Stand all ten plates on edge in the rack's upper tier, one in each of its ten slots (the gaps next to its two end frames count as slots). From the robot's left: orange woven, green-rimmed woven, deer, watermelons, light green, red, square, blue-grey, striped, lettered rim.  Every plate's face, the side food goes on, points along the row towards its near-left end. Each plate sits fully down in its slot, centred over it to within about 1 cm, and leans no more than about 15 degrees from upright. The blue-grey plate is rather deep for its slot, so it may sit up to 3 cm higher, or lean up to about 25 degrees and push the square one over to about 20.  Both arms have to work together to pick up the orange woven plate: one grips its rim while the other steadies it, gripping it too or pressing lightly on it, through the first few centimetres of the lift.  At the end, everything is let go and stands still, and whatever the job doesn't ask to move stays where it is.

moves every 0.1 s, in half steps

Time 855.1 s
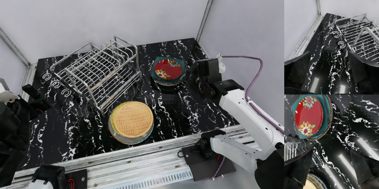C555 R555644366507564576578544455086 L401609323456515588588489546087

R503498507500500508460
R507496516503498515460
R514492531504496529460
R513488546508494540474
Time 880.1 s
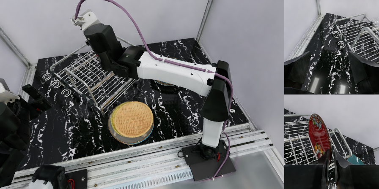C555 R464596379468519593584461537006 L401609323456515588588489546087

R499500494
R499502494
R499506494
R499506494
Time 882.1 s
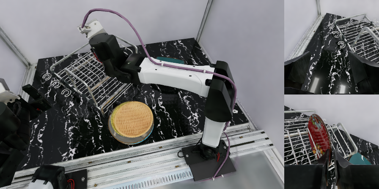C555 R465603379468520592585464538006 L401609323456515588588489546087

R504538503489498492495
R504542503489498492495
R504538503489498492495
R502536502491498492495
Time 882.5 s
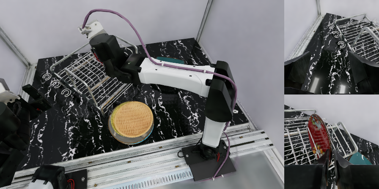C555 R466604379468521592585464538006 L401609323456516588588489546087

R502536502491498492495
R502536502491498492495
R502534502491498492495
R502534502491498492495
R502532502491500492495
R502532502491500492495
R502532502491500492495
R502532502491500492495
R502532502491500492495
R502532502491500492495
R500532502493498493495
R500530502493498493495
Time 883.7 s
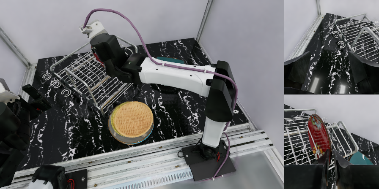C555 R466605379467522592586465539006 L401609323456516588588489546087

R500530502494498491495
R500530502494498491495
R500530500494498491495
R500530500494498491495
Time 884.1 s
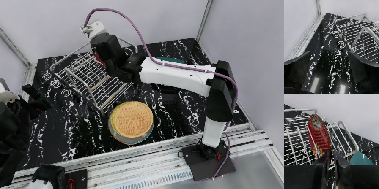C555 R466605380467522592586466539006 L401609323456516588588489546087

R500502502500502498495
R502474502505504505495
R504474503505504505515
R505474505505502505515
R509470498505502505513
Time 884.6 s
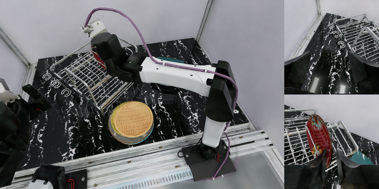C555 R466605380468522592586466538019 L401609323456516588588489546087

R508466489505502505500
R508454463505500505500
R510444441
R517434418500500498507
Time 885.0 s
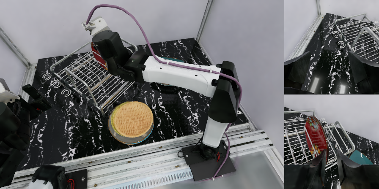C555 R468601378469521593587467537021 L401609323456516588588489546087

R518428400497498493507
R543448419490502498506
R572474447485506505500
R589504473482510509500
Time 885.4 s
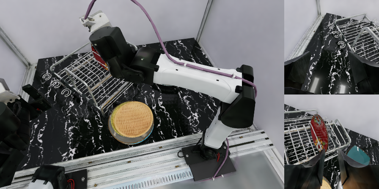C555 R474592366467524591588471539027 L401609323456516588588489546087

R593528493482512511500
R584548507479510512500
R573560513479508514500
R568562516478506518500
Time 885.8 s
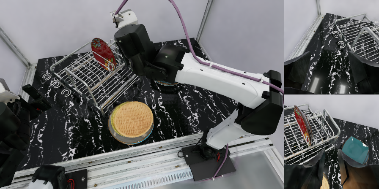C555 R490596368473529592593482533027 L401609323456516588588489546087

R564558515479504522500
R560552516479502524500
R558548518480502527500
R553546519482500527500
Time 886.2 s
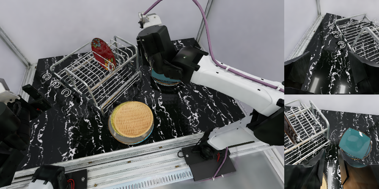C555 R504603372477535591596495527027 L401609323456516588588489546087

R549550518482500527500
R547548520482500527500
R544542523484500529500
R544540523486498530500
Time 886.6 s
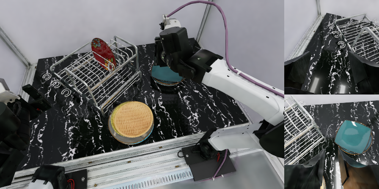C555 R517610376478541589598509519027 L401609323456516588588489546087

R544542523486498530500
R544542523486496530500
R540538524488496530500
R541538527488496530500
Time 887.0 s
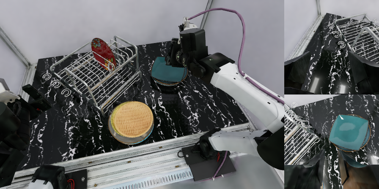C555 R530617380479546586597524511027 L401609323456516588588489546087

R541538527488496530500
R540536526488494528500
R541536527488494528500
R541536529488494528500
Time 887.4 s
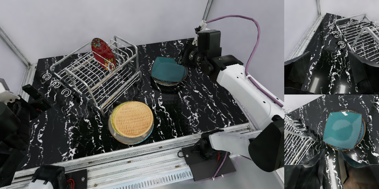C555 R543622384479549584593537502027 L401609323456516588588489546087

R541542531488494528500
R540550533486494528500
R540556533486494528500
R540554533486494528500
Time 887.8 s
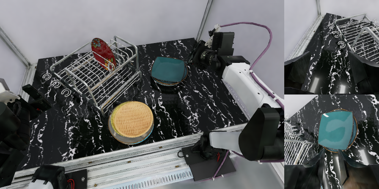C555 R554628388477553582587549493027 L401609323456516588588489546087

R542556535488494528500
R539558537488494528500
R537560538489494526500
R525568540491492525500
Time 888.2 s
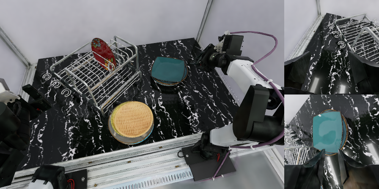C555 R565637392475557578579559483027 L401609323456516588588489546087

R514568540494492521500
R504564540498492518500
R496548532501492515500
R485544525504490509500
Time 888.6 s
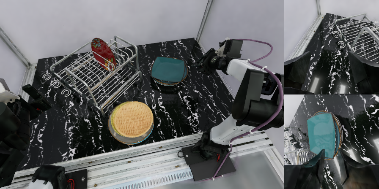C555 R568646397471559576574564479027 L401609323456516588588489546087

R476538520505490505500
R472540517505490503500
R471540514504490503500
R471536512504490501500
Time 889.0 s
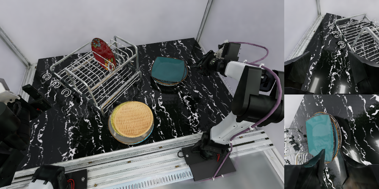C555 R568650398470557576572566479027 L401609323456516588588489546087

R471530512504490501500
R471530510502490498500
R471532510502490498500
R472536509500490498500
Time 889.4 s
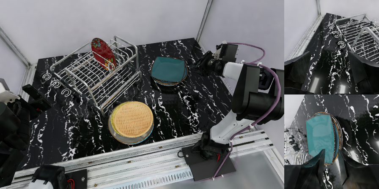C555 R566651399469556577572566480027 L401609323456516588588489546087

R474538507500492498500
R478532506500492498500
R481526504500492498500
R481522504500492498500
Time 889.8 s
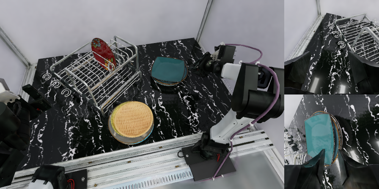C555 R566653400469556577572566480027 L401609323456516588588489546087

R481520504500492498500
R481522502500492498500
R481522502500492498500
R481522502500492498500
R481522502500492498500
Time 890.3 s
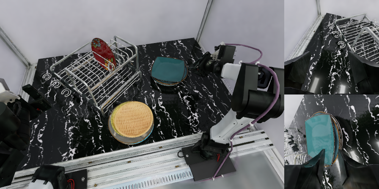C555 R566653400469556577572567481027 L401609323456516588588489546087

R481522502498492498500
R482522500498492498500
R482524500498492498500
R482522500498492498500
R482522500498492498500
R482522500498492500500
R480522500498492500500
R480522500498492500500
R480522500498492498500
R482524500498492498500
R480522500498490498500
R482522500498490498500
R482524500498490498500
R482522500498490498500
R482522500498492498500
R482522500498492498500
R482522500498492498500
R482522500498490498500
R480522500498490498500
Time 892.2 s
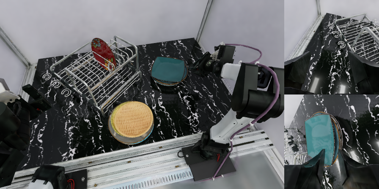C555 R565653400469556577572566480027 L401609323456516588588489546087

R482520500500492498500
R485516501500492498500
R487514502500494498500
R487514502500494498500
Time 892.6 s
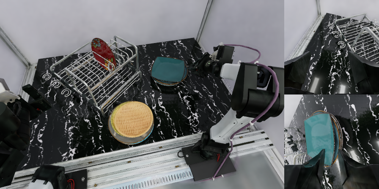C555 R565654400469556577572566480027 L401609323456516588588489546087

R487514502500494498500
R487514502500492498500
R490514500500494498500
R490514500500494498500
R487514502500494498500
R487514502500494498500
R489514502500494498500
R490514500500494498500
R490514500500494498500
R489514502500494498500
R489514502500494498500
R490514500500494498500
R489514502500494498500
R489514502500494498500
R490514500500494498500
R489514502500494498500
R490514500500494498500
R490514500500494498500
R489514502500494498500
R489514502500494498500
R490514500500494498500
R490514500500494498500
R490514500500494498500
R489514502500494498500
R489514502500494498500
R490512500500494498500
R487514503500492500500
R486516507498492500500
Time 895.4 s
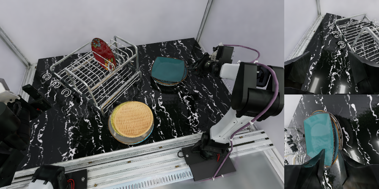C555 R564655400469557576572566480027 L401609323456516588588489546087

R486516509498492500500
R483514511498492500500
R484508517500490500500
R486502520502492500500
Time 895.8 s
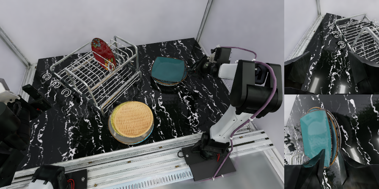C555 R563659400467559574572566478027 L401609323456516588588489546087

R487500524502492500500
R485496525504490501500
R487490526504490501500
R485494525504490501500
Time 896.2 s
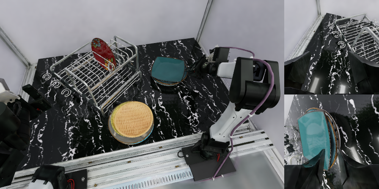C555 R563660402467560573572566478027 L401609323456516588588489546087

R483496523504490501500
R482496519502490500500
R484494517504490501500
R487488516504492501500
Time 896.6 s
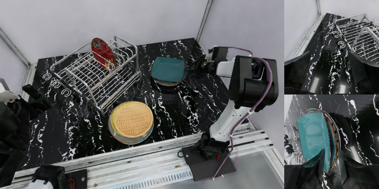C555 R563661403466561572572566478027 L401609323456516588588489546087

R487488514504492501500
R487488512504492501500
R487490512504492501500
R488490510504492501500
R488490510504492501500
R488490510504492501500
R488490510504492501500
R488490510504492501500
